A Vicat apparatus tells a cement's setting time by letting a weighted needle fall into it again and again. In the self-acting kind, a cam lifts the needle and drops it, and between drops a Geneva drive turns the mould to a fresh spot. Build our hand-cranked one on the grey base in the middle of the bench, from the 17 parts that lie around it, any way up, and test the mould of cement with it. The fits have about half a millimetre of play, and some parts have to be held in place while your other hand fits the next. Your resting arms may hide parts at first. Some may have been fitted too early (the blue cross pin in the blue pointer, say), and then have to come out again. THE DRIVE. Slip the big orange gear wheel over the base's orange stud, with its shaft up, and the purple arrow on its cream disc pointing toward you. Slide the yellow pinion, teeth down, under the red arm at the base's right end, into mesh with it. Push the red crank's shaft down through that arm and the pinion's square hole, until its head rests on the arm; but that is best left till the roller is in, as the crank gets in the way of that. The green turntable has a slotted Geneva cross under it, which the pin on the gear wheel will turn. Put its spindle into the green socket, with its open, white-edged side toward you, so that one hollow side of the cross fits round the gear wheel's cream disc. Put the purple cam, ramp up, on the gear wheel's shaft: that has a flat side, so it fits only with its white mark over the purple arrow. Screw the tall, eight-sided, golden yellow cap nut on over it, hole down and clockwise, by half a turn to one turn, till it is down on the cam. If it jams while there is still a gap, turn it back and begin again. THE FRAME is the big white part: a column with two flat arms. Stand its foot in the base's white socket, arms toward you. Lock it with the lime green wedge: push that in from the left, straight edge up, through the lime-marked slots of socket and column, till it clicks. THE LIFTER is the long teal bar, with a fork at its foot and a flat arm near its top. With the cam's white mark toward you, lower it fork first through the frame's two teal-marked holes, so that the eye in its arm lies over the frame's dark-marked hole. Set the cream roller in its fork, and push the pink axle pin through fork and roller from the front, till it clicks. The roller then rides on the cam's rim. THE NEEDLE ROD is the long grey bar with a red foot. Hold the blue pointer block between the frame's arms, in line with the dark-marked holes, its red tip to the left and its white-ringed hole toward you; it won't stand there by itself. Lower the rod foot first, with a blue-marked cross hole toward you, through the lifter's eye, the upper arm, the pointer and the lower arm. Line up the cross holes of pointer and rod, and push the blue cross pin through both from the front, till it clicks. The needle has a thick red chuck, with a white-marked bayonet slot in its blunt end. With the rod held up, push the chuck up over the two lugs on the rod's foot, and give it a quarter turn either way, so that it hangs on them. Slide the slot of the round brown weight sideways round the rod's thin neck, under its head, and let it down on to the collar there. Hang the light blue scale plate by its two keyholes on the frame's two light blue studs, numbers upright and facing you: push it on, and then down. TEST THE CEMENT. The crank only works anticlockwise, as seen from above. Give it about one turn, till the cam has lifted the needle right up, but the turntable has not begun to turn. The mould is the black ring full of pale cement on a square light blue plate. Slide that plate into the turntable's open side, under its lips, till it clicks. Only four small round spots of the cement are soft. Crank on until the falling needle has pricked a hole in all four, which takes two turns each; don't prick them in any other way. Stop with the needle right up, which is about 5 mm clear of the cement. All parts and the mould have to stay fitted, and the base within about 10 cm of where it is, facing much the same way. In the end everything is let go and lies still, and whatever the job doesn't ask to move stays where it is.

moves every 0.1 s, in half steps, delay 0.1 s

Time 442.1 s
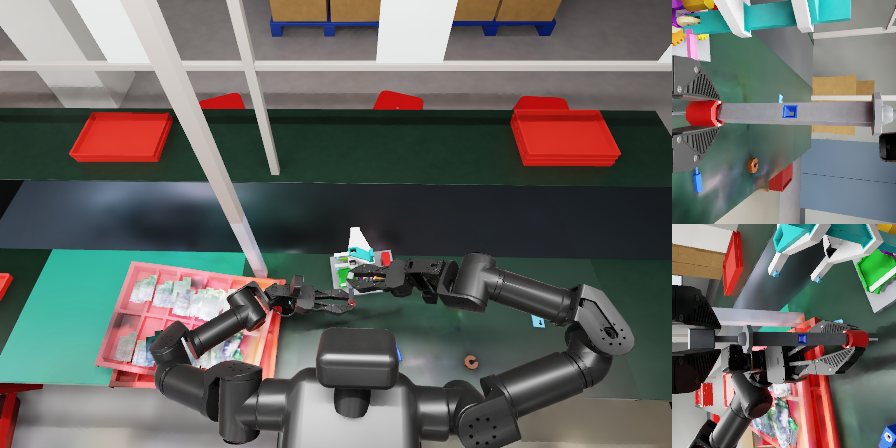C558 R501746354418551526470499405020e626698297 L504794354597523497497499400024e386756299

L498502504502536500490
L498502504502536500490
L500504504500520500490
L500504506
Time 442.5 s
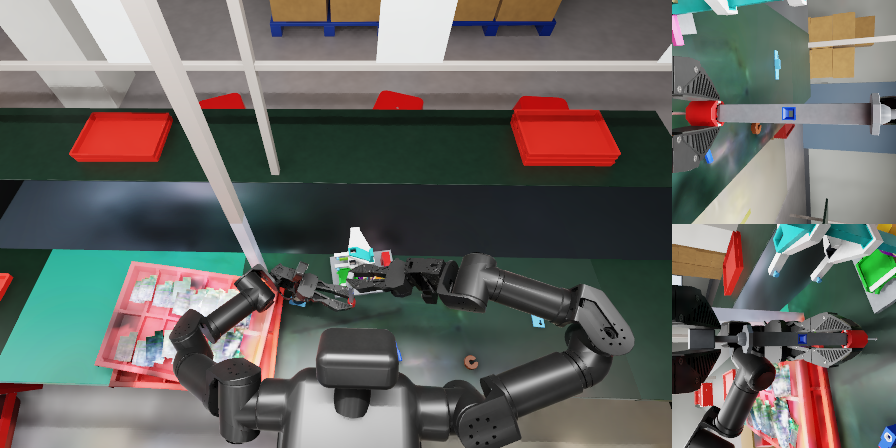C558 R501746354418551526470499405020e626698297 L504794353594523474473500404024e394760308

R498502496 L498504498
R498500496 L498504496
R498500496 L498504496
R498500496 L498502496
hold
